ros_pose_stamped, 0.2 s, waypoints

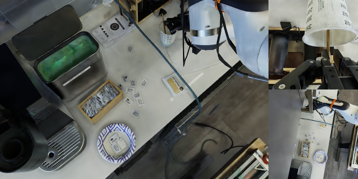R 718 -240 142, 77 12 -62, -15 99 0, 17. Camera 335 209 837, 30 -20 -93, -59 -80 -2
pose: {position: {x: 0.7185, y: -0.2405, z: 0.1420}, orientation: {x: -0.066, y: 0.899, z: 0.032, w: 0.432}}
gripper: {position: 0.0165}

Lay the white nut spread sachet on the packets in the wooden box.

pose: {position: {x: 0.6965, y: -0.2366, z: 0.1620}, orientation: {x: -0.066, y: 0.899, z: 0.033, w: 0.431}}
gripper: {position: 0.0351}
